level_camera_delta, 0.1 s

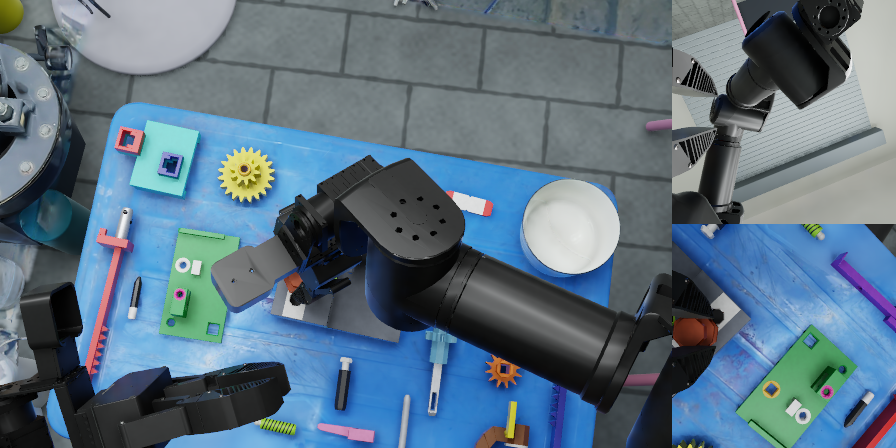R -45 1030 153, -21 96 -15, -55 1 83, 23. L -53 756 21, 95 -25 17, -16 -91 -39, 26. Camera 1089, 0 98 21, 100 0 0

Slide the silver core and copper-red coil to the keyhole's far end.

R503501510501501500477 L500500500500500500501
